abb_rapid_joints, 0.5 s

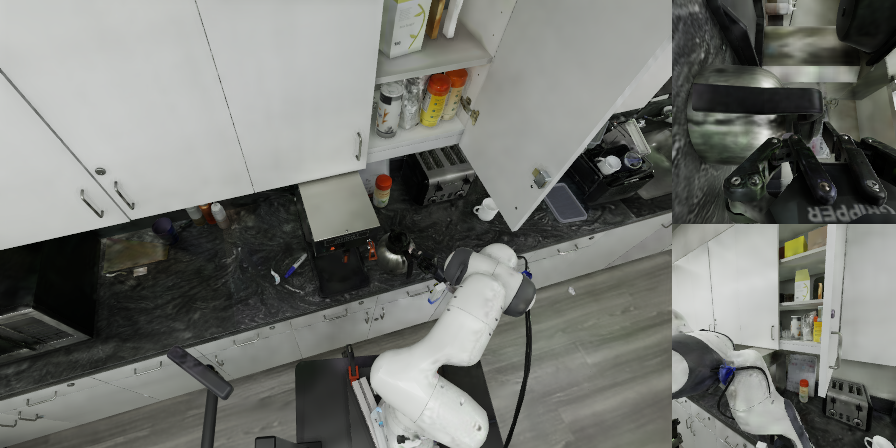R joints -39 75 -4 -92 96 88 -77, 571 -162 145, 70 71 -1, 1 1 100, 33. Camera -89 198 1412, 55 -4 -84, -7 -100 0
MoveAbsJ [-38.5,74.7,-4.1,-91.7,96.3,87.7,-77.1], vmax, fine, tool0;
g_MoveTo 33.0;

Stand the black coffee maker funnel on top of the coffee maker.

MoveAbsJ [-41.5,68.9,-8.2,-96.7,90.6,82.3,-69.7], vmax, fine, tool0;
g_MoveTo 32.4;
